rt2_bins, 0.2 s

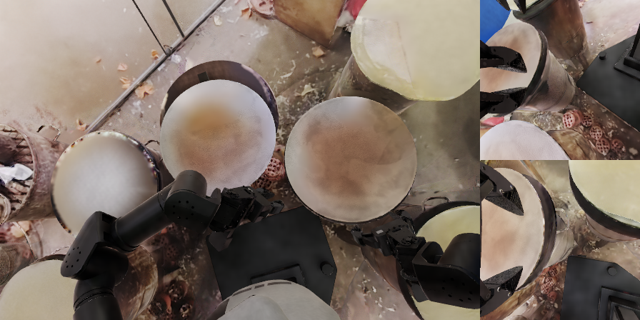R 126 -352 87, 23 -5 -97, -11 99 -7, 92. L 261 -106 104, -7 -46 -89, 80 51 -32, 26. Camera 281 -101 967, 14 7 -99, -29 -95 -11

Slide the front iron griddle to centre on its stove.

0 146 162 134 128 130 131 0 142 169 132 138 122 139 70
